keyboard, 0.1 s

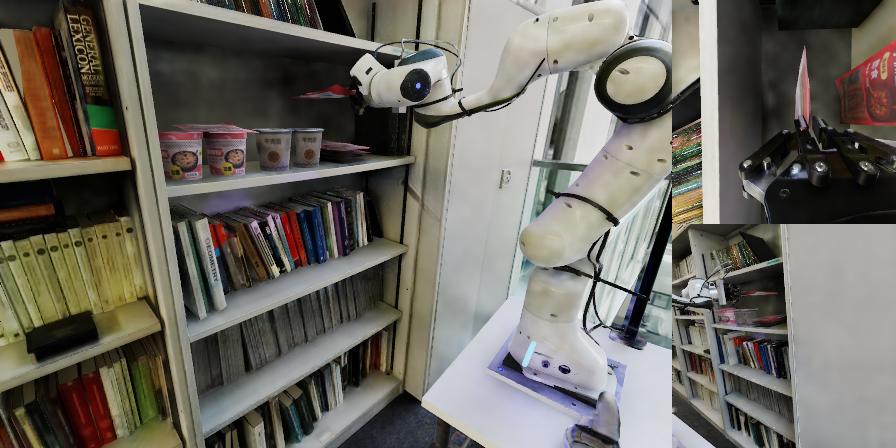R 39 -64 1090, -39 -1 92, 2 100 2, 16. Camera 601, 0 31 95, 100 -1 0

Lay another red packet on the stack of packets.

> d7 f5 w7 x1
